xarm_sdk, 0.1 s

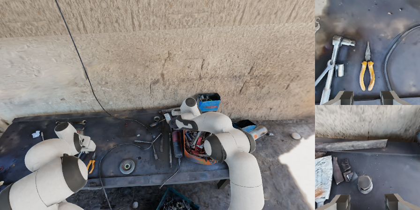R 781 -177 124, 42 3 -91, 9 -100 0, 39. L 452 533 186, 0 0 -100, -4 -100 0, 29. Camera -45 29 1133, 68 0 -73, -4 -100 -3
right.set_servo_cartesian([780.7, -177.4, 123.8, 179.7, -24.8, 5.0])
right.set_gripper_position(422)
left.set_servo_cartesian([452.3, 532.6, 185.8, -180.0, 0.2, -2.0])
left.set_gripper_position(320)

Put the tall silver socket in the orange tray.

right.set_servo_cartesian([799.0, -172.9, 108.8, 179.9, -25.8, 5.1])
right.set_gripper_position(441)
left.set_servo_cartesian([452.4, 532.6, 185.7, -179.9, 0.1, -2.0])
left.set_gripper_position(319)
